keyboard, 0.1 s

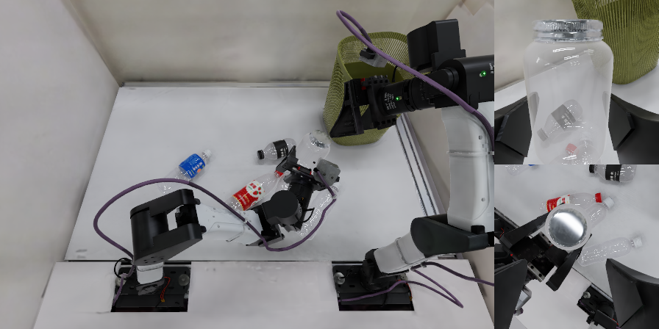R 215 486 372, -58 73 37, 79 40 47, 86. L 153 609 376, 36 -18 92, 92 25 -31, 70. Camera 852, 0 87 50, 100 0 0

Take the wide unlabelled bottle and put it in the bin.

L> x41
